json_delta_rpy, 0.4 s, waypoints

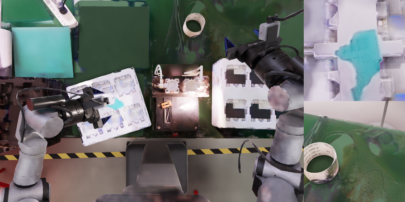R 544 -307 207, 80 23 -56, 27 -96 -1, 103. L 304 202 50, 16 -51 -85, -96 -29 -1, 103. Camera 302 -7 821, 2 1 -100, -1 -100 -1

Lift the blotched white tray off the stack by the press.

{"left": {"position": {"x": 3.6, "y": -11.3, "z": -14.5}, "rotation": {"roll": -0.1, "pitch": 0.1, "yaw": 0.0}}}
